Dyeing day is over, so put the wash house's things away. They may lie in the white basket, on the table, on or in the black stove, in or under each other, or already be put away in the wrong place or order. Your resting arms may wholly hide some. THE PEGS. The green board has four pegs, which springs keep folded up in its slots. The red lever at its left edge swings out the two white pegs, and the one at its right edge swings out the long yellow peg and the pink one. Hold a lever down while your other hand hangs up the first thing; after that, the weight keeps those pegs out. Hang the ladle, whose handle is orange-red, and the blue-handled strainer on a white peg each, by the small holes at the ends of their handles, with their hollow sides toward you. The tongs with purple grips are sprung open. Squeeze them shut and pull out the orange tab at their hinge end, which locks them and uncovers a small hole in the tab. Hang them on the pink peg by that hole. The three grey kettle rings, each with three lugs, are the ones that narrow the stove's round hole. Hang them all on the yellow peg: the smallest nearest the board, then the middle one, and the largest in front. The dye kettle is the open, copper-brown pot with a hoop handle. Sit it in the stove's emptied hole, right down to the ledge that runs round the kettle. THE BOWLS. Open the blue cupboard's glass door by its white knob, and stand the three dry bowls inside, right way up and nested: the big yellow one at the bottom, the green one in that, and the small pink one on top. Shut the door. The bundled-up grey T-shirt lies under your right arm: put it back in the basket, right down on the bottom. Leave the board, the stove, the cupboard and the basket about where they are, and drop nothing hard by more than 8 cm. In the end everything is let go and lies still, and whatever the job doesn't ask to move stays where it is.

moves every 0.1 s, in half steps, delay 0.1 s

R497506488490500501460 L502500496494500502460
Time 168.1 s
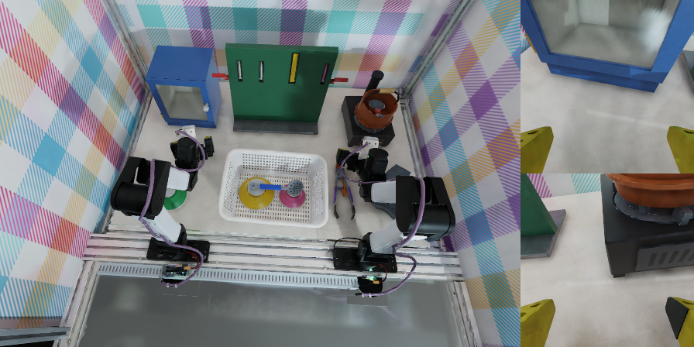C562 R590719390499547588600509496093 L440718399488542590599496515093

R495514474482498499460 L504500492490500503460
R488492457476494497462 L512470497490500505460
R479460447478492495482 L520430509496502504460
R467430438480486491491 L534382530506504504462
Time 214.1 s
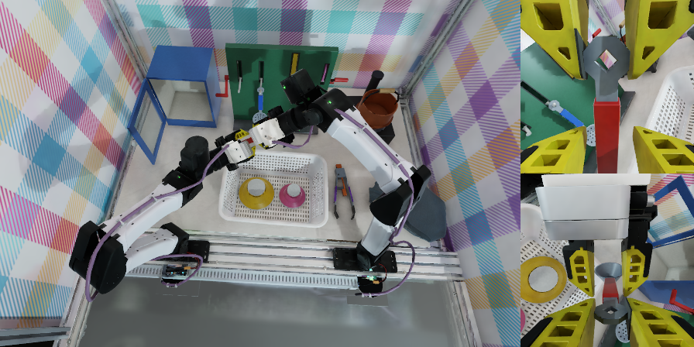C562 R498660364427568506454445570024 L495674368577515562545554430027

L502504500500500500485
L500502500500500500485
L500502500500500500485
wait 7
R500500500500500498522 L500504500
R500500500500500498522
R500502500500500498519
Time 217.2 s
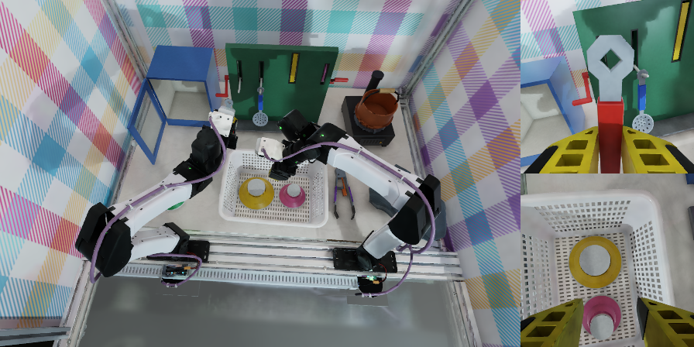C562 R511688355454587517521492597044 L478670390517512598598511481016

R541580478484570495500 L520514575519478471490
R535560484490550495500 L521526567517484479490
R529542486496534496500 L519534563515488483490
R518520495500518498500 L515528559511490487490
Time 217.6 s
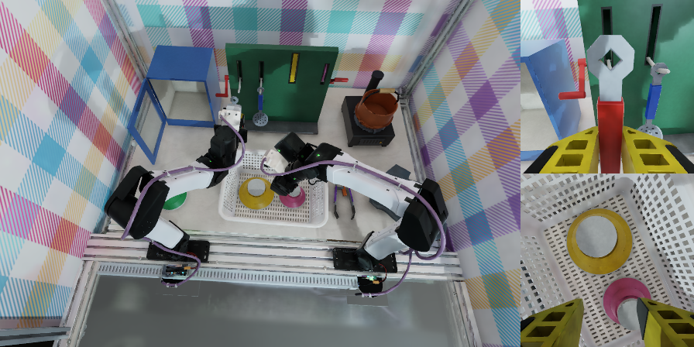C562 R517701349465591520550500587044 L483684402508510599600503491016

R514512497502508498500 L513522555509492490490
R510506499 L505502552510492492490
R510508499 L496494548508492494490
R512508499 L494486536508494496490
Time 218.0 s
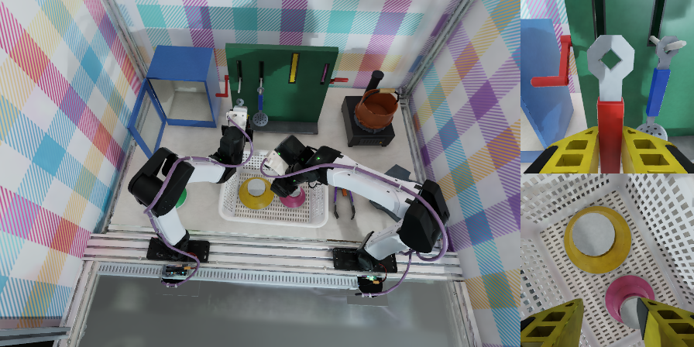C562 R517701349465591521553500585044 L486691409507510599600501493016

R512508499 L493484528506496496490
R510508497 L497486520
R508504500 L499488516
R504502500 L501488514
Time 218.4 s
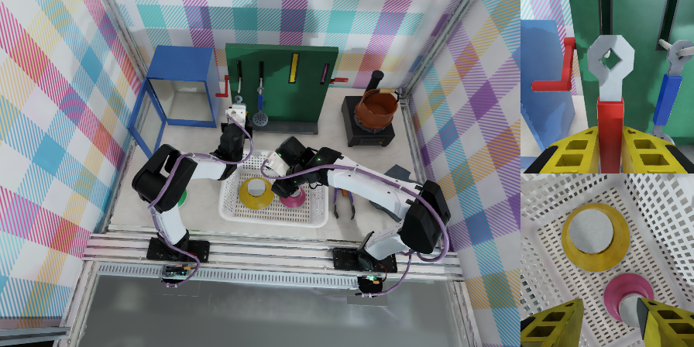C562 R518702349466591522553499585044 L485690411505509599600500495016

L501490514
L501490514
L501490514
L499492510
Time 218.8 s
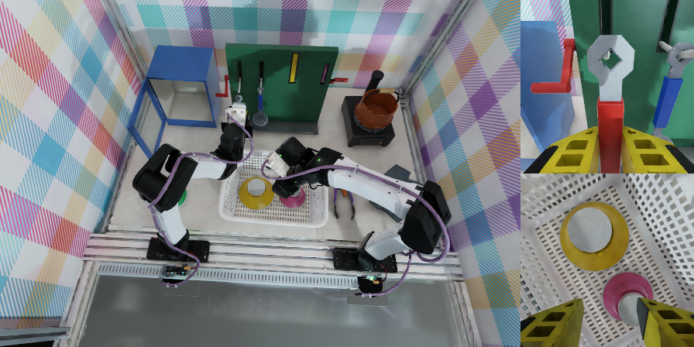C562 R518702349467592522553499585044 L485690412505508600600500495016

L498494506
hold
hold
hold
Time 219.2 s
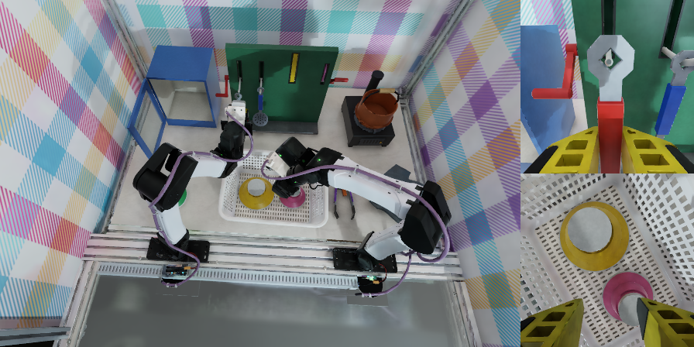C562 R518702349467592522553499585044 L485689413504507600600499496016

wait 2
L500504502
L500504502
L500504506
L500502506
L500500508
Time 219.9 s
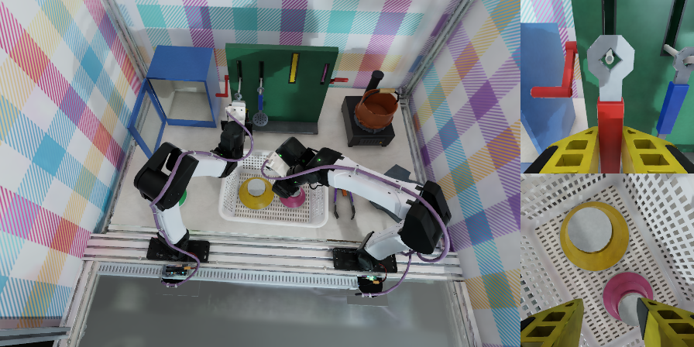C562 R518702349467592522553499585044 L484690413504508600600500496016

L502500508
L503500512
L505502514
L505502512
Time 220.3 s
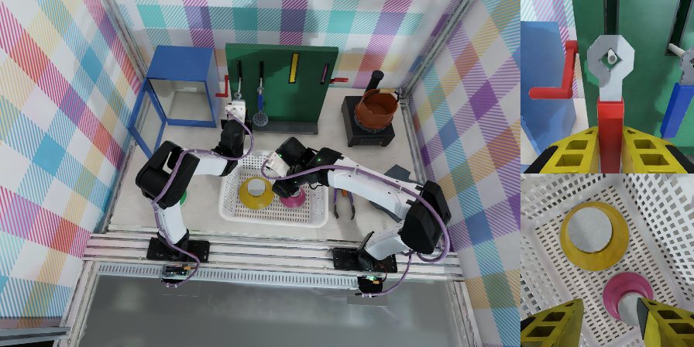C562 R518702349467592522553499585044 L484690415503508600600500497016

L505502510
L504498504
L504496502
L504496500
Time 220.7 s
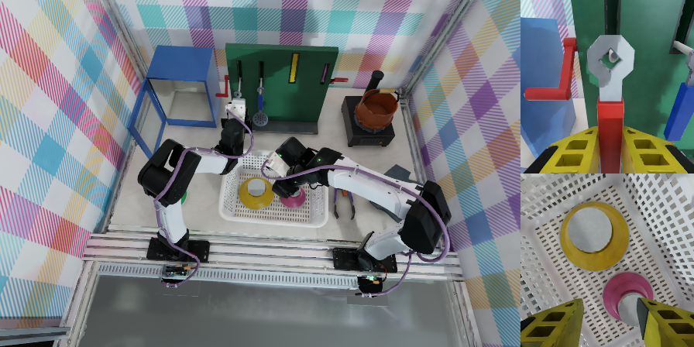C562 R518702349467592522553499585044 L484691416503508600600500497016

L504496500
L504496500
L504496500
hold
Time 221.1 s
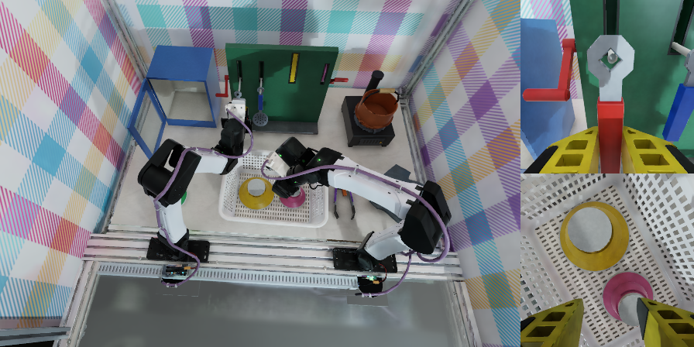C562 R518702349467592522553499585044 L484691416504508600600500496016

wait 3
L500500500
L500500502
hold
L500500504
L502500506
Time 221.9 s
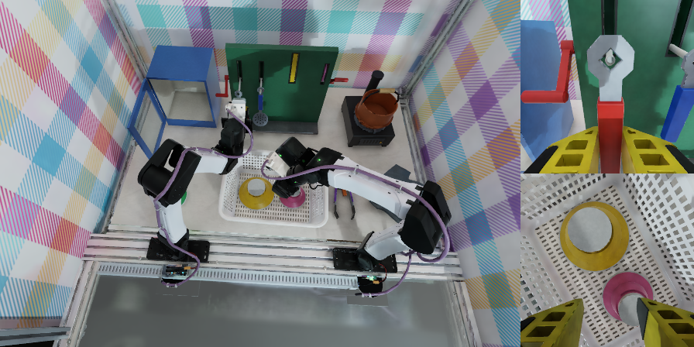C562 R518702349467592522553499585044 L485690417504507600600499496016

L502502506
L502506508
L500510508
L501512510
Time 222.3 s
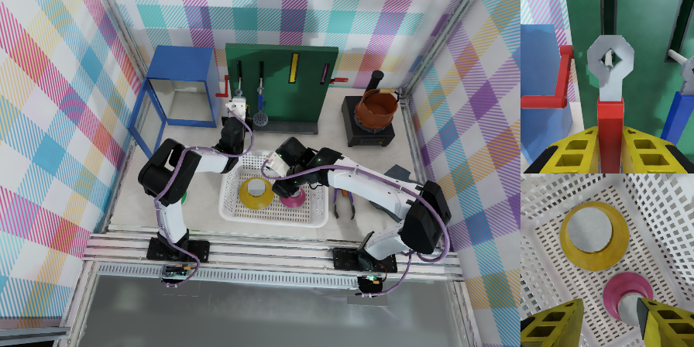C562 R518702349467592522553499585044 L485690418504506600600499496016

L501512510
L503514510
L501516512
L501518512
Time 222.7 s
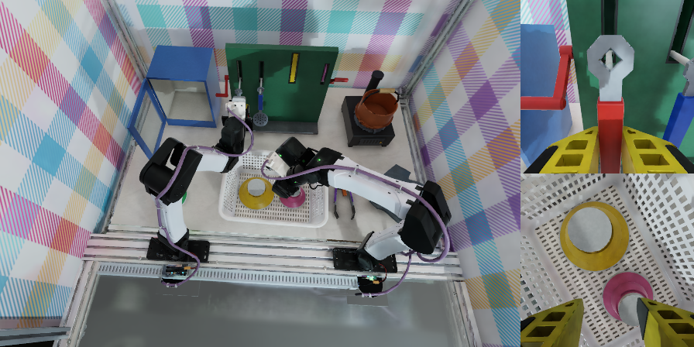C562 R518702349467592522553499585044 L485689418504505600600498496016

L501520514494500504490
L501524512492500506490
L499530510490500507490
L498540508486500509490
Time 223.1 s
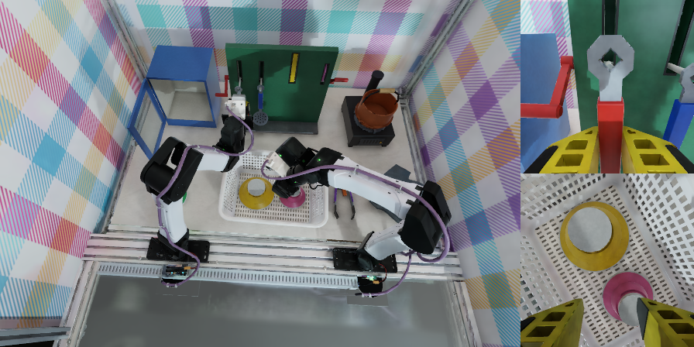C562 R518702349467592522553499585044 L485686419504501600600496496016

L498544506486500509490
L498544506485500511490
L498546506485500511490
L498546506485500511490
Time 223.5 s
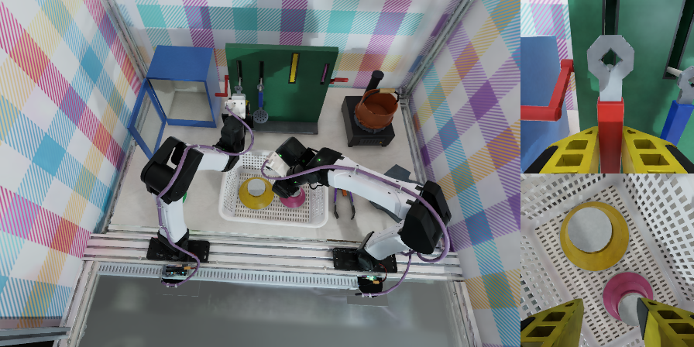C562 R518702349467592522553499585044 L485686419504500600600495496016

L498548504485500511490
L498548504485500511490
L498548504485500511490
L498548504485500511490
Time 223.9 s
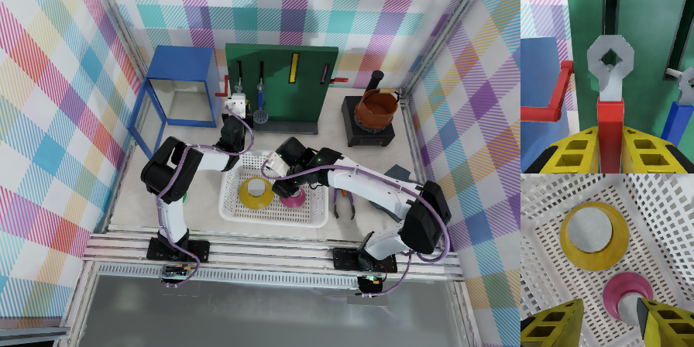C562 R518702349467592522553499585044 L485686419504500600600495496016

L498548504485500511490
L498548504485500511490
L498548504485500511490
L498548504485500511490
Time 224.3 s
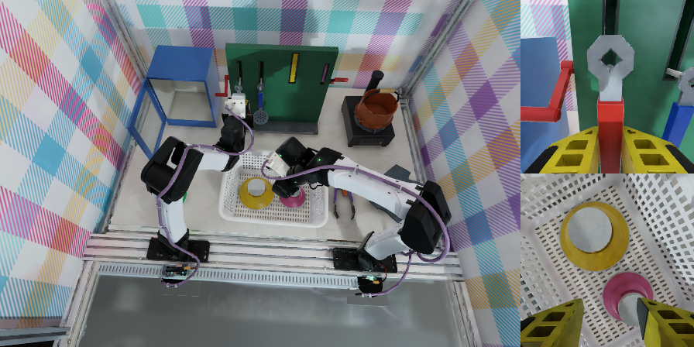C562 R518702349467592522553499585044 L485686419504500600600495496016

L498548504485500511490
L498548504485500511490
L498548504485500511490
L498548504485500511490
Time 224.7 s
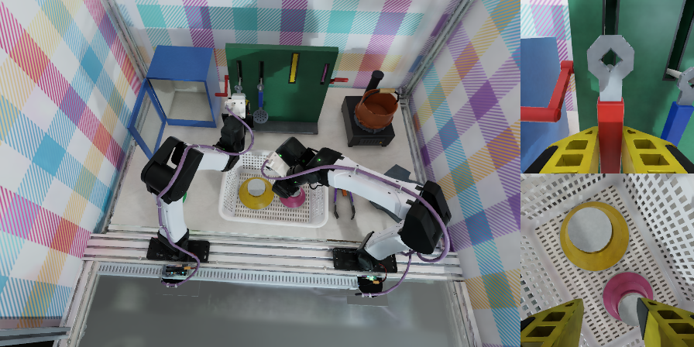C562 R518702349467592522553499585044 L485686419504500600600495496016

L498548504485500511490
L498548504485500511490
L498548504485500511490
L498550502483500513490
L496554498481500513490
L498548494483500513490
L495542488483500511490
L495542484483500511490
L497540478483500511490
L497538474483500511490
L496536470483500511490
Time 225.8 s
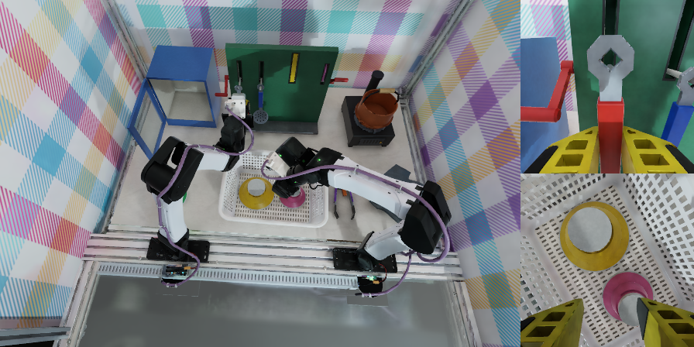C562 R518702349467592522553499585044 L485686419504500600600495496016

L495534474485500511490
L493526480488498509490
L493520484490498507490
L493518486490498507490
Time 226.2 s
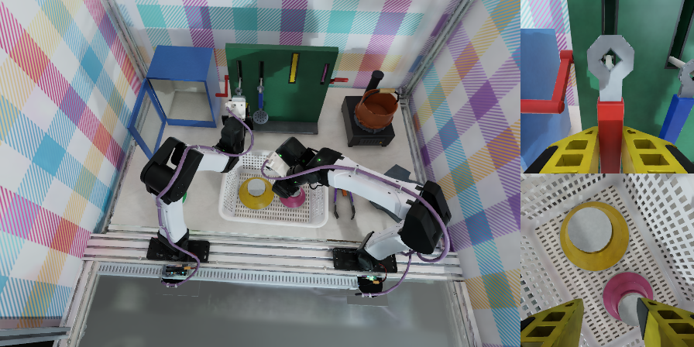C562 R518702349467592522553499585044 L485689419504503600600497496016

L493518486490498507490
L495518484490498507490
L495518484490498507490
L495518484490498507490
L495516486492498506490
L497510488494500504490
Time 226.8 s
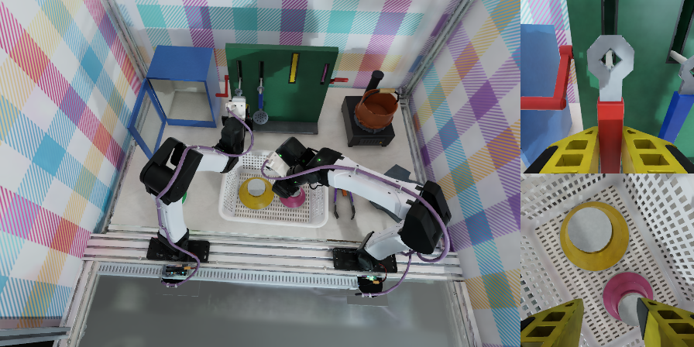C562 R518702349467592522553499585044 L485691418504507600600499496016

L500500492
L500492494
L500492498
L500496498
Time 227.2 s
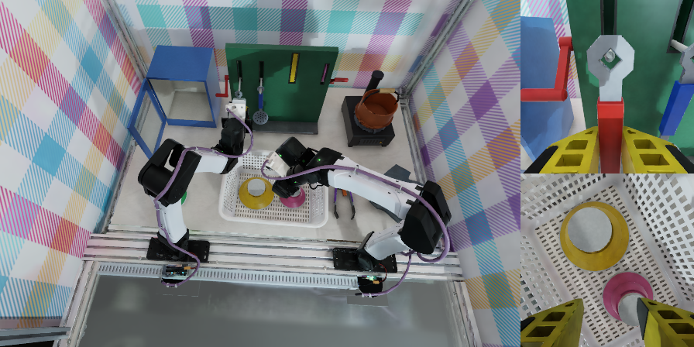C562 R518702349467592522553499585044 L485691417505508600600500495016

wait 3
L498496502
L498496504
L500496506
L501496510
L501498514
L501500518
L501502522
L501502524
L503502526
L505502524
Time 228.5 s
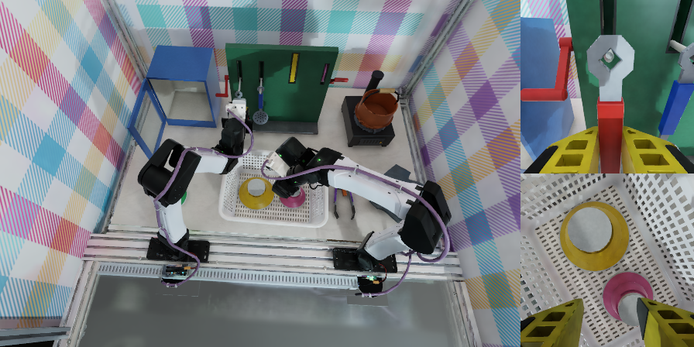C562 R518702349467592522553499585044 L485691416504508600600500496016

L505504524
L505508522
L503508522
L503506522
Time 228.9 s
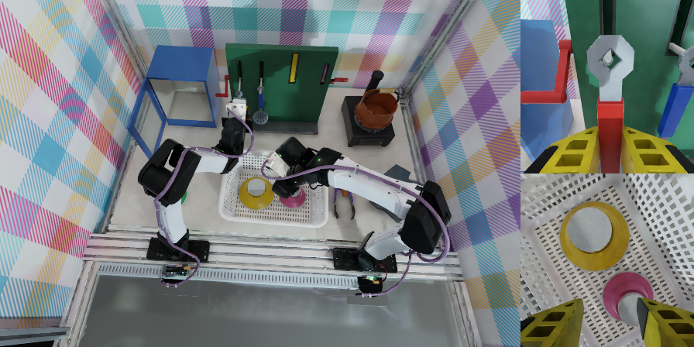C562 R518702349467592522553499585044 L485691417504508600600500496016

L501504518
L499502514
L499506512
L500514506
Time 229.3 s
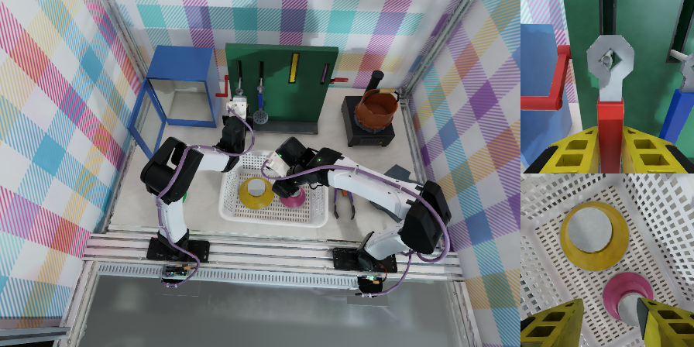C562 R518702349467592522553499585044 L485690419503506600600499497016

L504512500
L504504498
L504502498
L504502498
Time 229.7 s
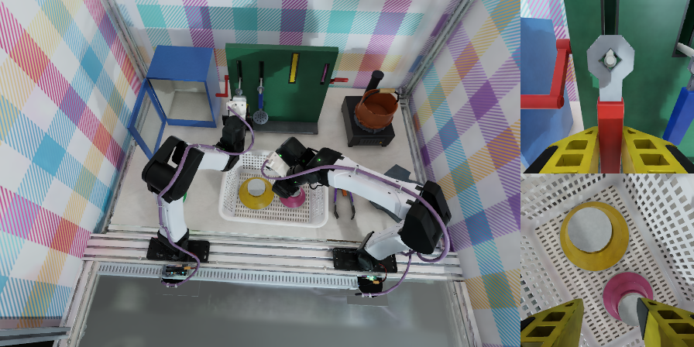C562 R518702349467592522553499585044 L485691420503507600600500497016

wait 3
L502502504
L504504508
L505506514
L505508518
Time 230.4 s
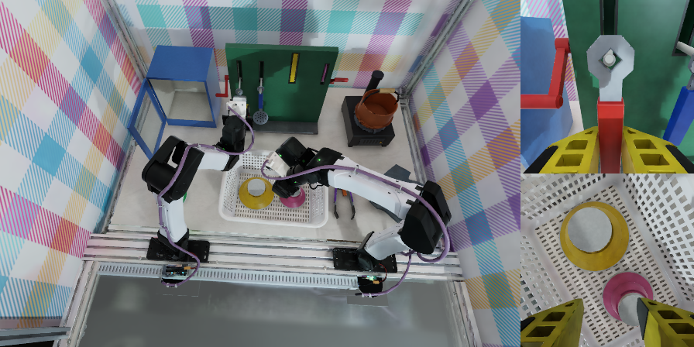C562 R518702349467592522553499585044 L485692420503508600600500497016

L505508520
L505506514
L505506514
L503508514
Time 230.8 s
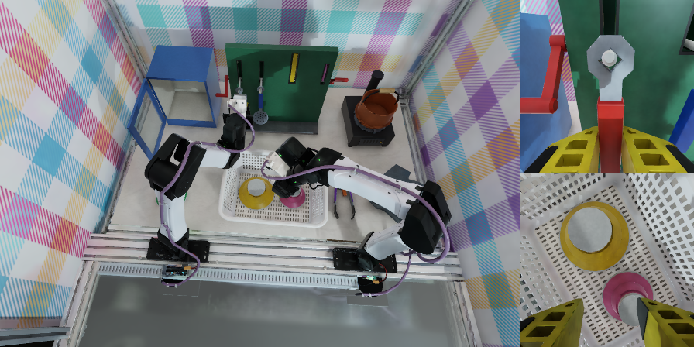C562 R518702349467592522553499585044 L485693423503508600600500497016

L503506512
L504504506
L502504504
L502504502
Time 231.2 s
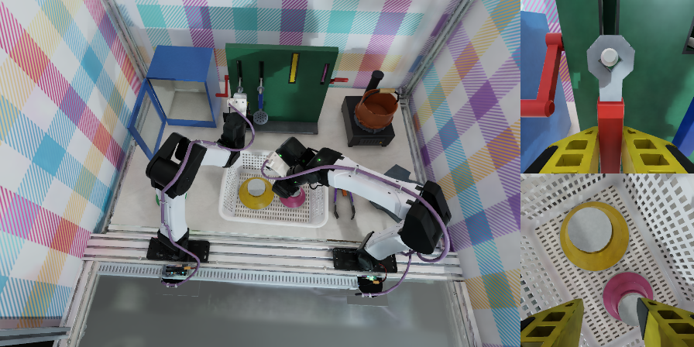C562 R518702349467592522553499585044 L485693424504508600600500496016

L504504502
L504504502
L502504502
L502502502
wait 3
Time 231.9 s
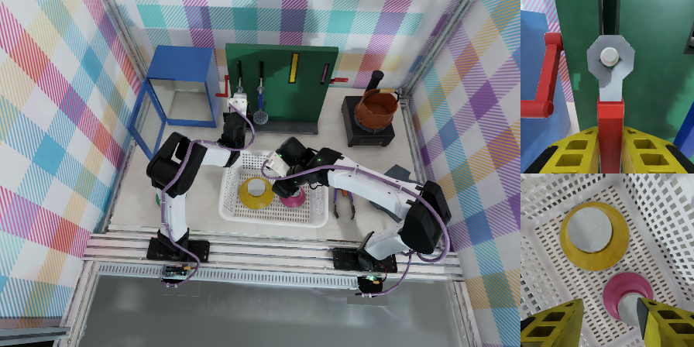C562 R518702349467592522553499585044 L485693424504508600600500496016

hold
hold
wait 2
R500500500500500500539 L502502500500500500518
R500500500500500500539 L502502500500500500518
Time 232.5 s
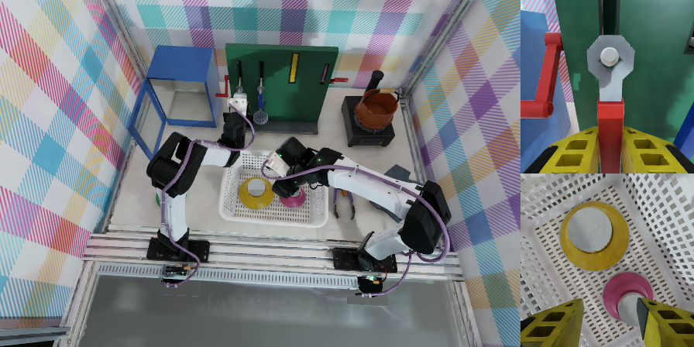C562 R518702349467592522553499585054 L485693424504507600600500496017

R500500500500500500519 L502502500500500500515
L498496498
L496492498
L494492496
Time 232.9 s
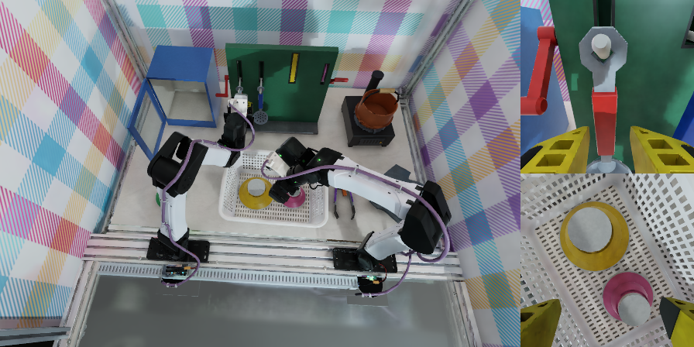C562 R518702349467592522553499585083 L486694424505508600600500495033

R498500502 L491490482504496498500
R496500504500502502500 L490490468504494498500
R476506509502504504500 L493492444504498498500
R455512512502504504500 L498490422502502500500
